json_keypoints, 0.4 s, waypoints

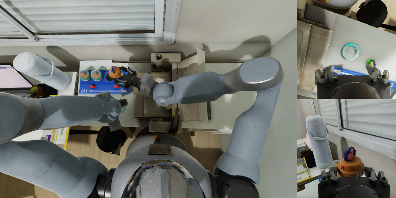R 462 220 206, 46 83 -31, 86 -51 -9, 64. L 311 220 139, 25 12 -96, -30 95 4, 80. Camera 145 9 1002, 22 5 -97, 1 -100 -5
{"right": {"points": [406.7, 120.3, 243.5, 425.9, 241.3, 209.7, 497.7, 198.7, 201.8]}, "left": {"points": [281.0, 205.6, 254.2, 296.2, 268.1, 141.1, 326.6, 172.8, 136.9]}}

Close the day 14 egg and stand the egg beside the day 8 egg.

{"right": {"points": [406.7, 120.4, 243.6, 443.2, 231.1, 207.9, 480.1, 209.2, 203.9]}, "left": {"points": [270.1, 191.1, 194.2, 269.1, 256.8, 82.0, 335.4, 181.9, 82.1]}}
